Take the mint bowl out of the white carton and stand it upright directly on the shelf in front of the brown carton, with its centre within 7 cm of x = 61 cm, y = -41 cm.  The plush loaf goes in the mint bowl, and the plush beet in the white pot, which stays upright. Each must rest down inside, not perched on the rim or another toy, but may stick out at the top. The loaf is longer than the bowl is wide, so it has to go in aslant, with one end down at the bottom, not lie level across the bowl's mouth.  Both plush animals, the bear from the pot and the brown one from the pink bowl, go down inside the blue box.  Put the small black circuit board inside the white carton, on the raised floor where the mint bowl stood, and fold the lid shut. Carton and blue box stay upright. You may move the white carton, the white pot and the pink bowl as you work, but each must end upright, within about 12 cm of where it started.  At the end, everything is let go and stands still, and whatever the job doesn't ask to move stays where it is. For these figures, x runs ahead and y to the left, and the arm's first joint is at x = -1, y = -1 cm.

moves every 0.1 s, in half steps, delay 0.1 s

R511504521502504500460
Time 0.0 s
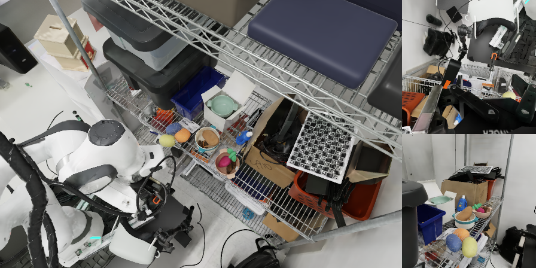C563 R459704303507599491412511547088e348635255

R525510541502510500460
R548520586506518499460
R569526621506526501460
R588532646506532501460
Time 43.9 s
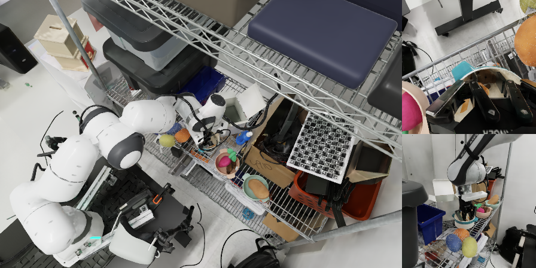C563 R496808391477597488454500589039e432677338

hold
hold
hold
hold
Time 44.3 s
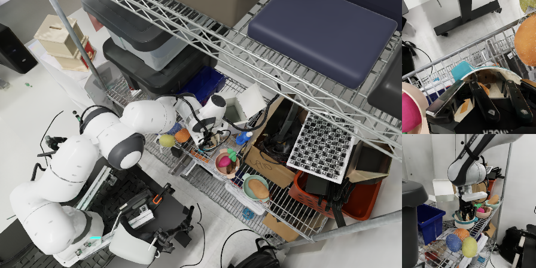C563 R496809391477597488454499589039e432677338

R500500502498498500462
R500500502498500500462
R500500500498500500465
R500498498498500500475
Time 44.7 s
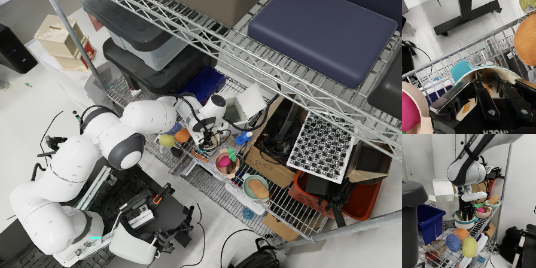C563 R496809391477597489454499589022e433677338

R495474495498500500481
R493450491498500500481
R493418491498500500481
R492388489
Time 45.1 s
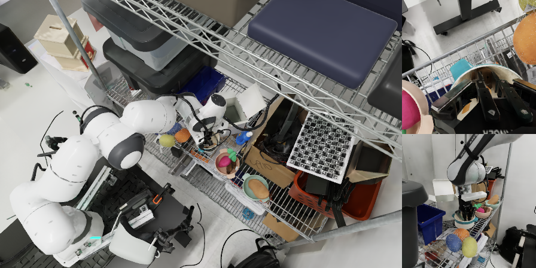C563 R496808392477597489454499589020e432676338

R487352494502486502490
R483328497506474501490
R475344508516450500490
R468368517522432499490
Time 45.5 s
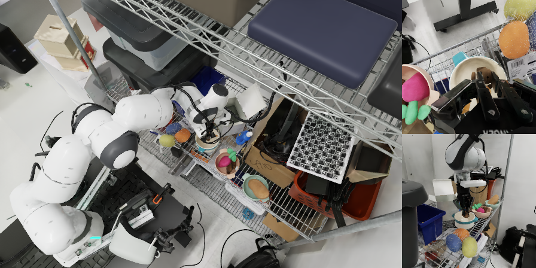C563 R498790396479597492447495585020e430668335

R461402520524420496490
R461426520525414494490
R463440522527412490490
R465444524528412487490
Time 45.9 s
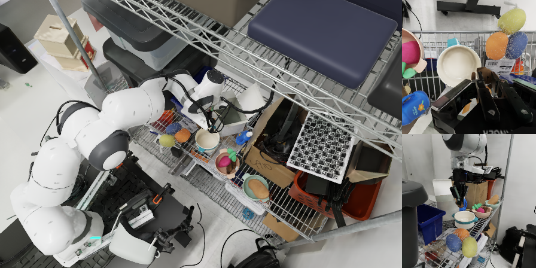C563 R495776402481598498422486561020e426660332

R474444539528410487490
R480444554528410487490
R486448581531412489490
R492456604531412491490
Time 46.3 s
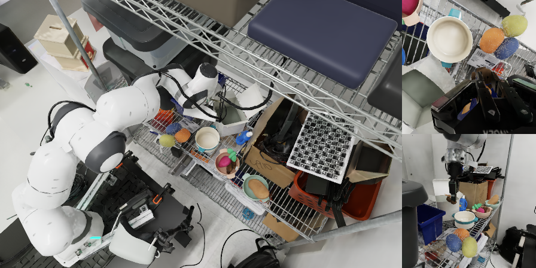C563 R492769411483598507403482518020e425656329

R499468636534420497490
R506484657533424501490
R505520651527438506490
R506550641523450506490
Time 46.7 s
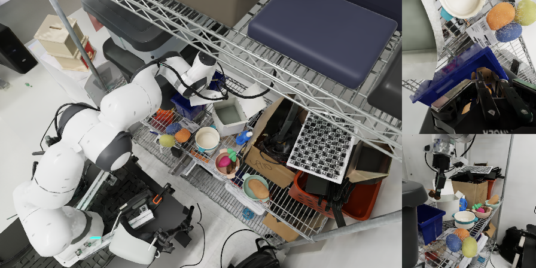C563 R488761432480596519406486469020e428663332

R504590607515468504490
R498614579508480501490
R489626556502490498490
R482624543499494496490
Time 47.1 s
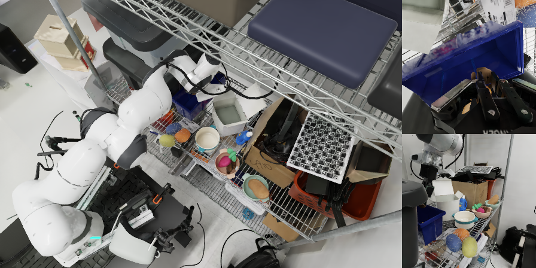C563 R487773447473593523413486453020e432682340

R484606539501496494490
R487592536501496494490
R489578532501496492490
R492570530501498492490
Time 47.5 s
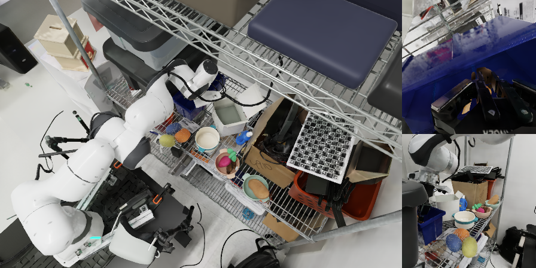C563 R483790451471593523414485452019e432694344

R493554521501498492490
R492540511499498492490
R497520507499498492490
R499506506499496492490
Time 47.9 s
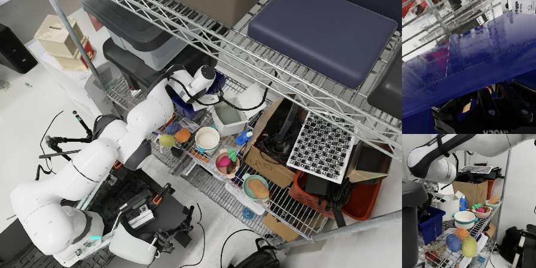C563 R481800453471593523413485452019e431702346

R501498506499496492490
R501498506499496492490
R501498506499496492490
R501498506499496492490
R499498504499498494490
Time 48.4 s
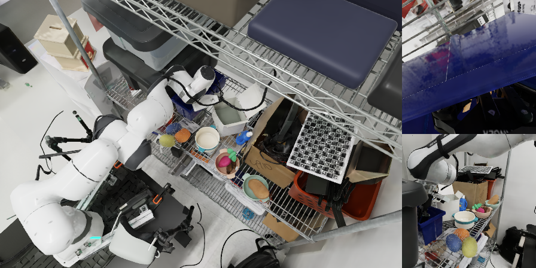C563 R481801454472593523413486452019e431702346

R498496502
hold
R497498496
R499498494
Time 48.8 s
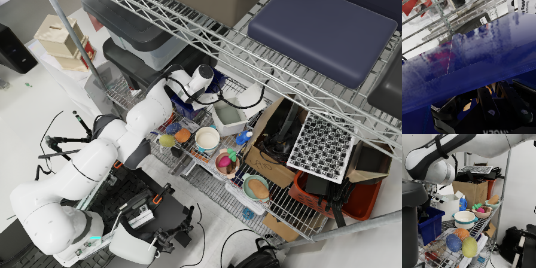C563 R481801455474594524414488451019e431702347

R499498494
R499498494
R499498494
R499498494
R499498496
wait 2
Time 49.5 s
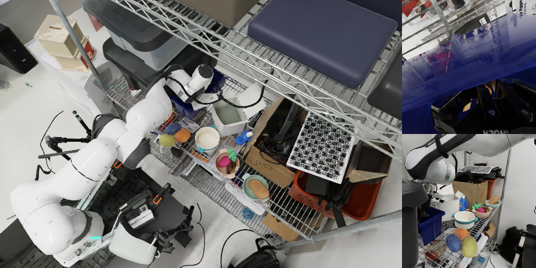C563 R481800454474594523414488451019e431701347

hold
hold
hold
R500500500500500500527
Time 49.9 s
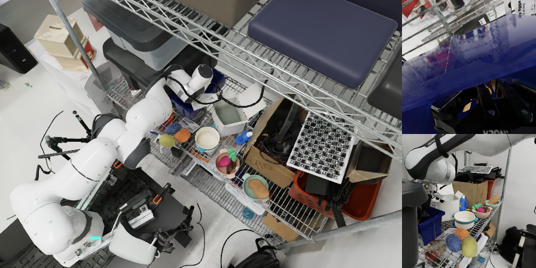C563 R481800454474594523414488451019e431701347

R500500500500500500527
R500500500500500500527
R500498500500500500518
R504476489500500500508
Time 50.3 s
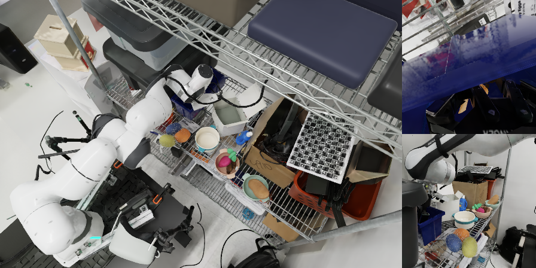C563 R481800454474594523414488451042e431700347

R507452479
R514422472
R519398467
R525372464
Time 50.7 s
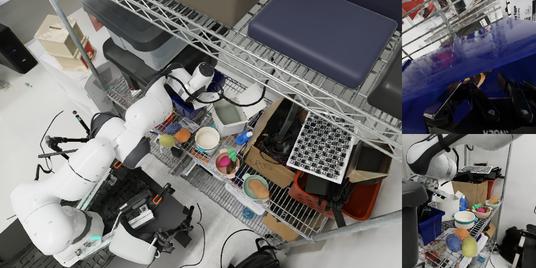C563 R483796453475594523413489452047e431697346

R526356461
R520366434491516507500
R516382408484536513500
R504420380478558516500
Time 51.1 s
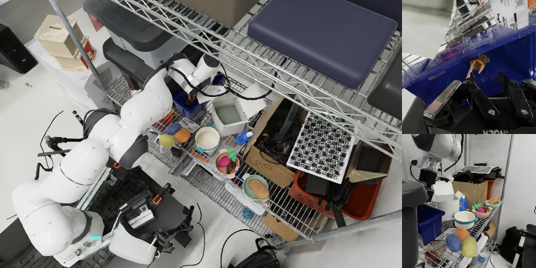C563 R490777448478595524412491454047e433684341

R493450361472570516500
R487470354472578515500
R488478358473584510500
R495484367475586508500
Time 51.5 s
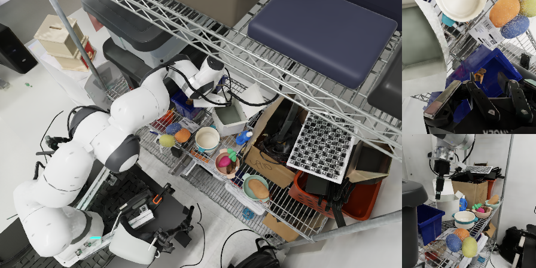C563 R495766428480596518402481493047e431666332

R503486376477586508500
R519492388479588505500
R531500398480588503500
R547512414482588503500
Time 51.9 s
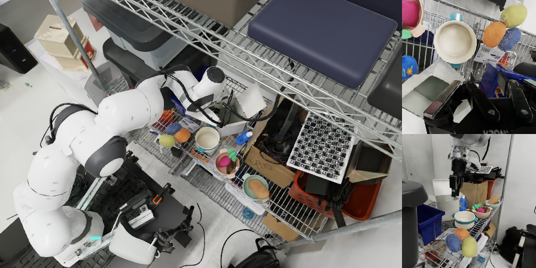C563 R499765407485598513411481541047e426655326

R559520426484586500500
R571528436486586500500
R580534443486586498500
R589540450488586498500
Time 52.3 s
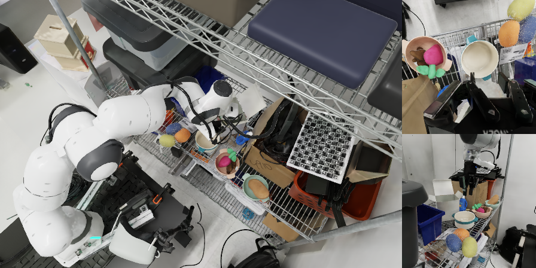C563 R509767390490599508439487578047e426653323

R596546455487586496500
R601550460489586496500
R606552465489586494500
R601550474491576493500
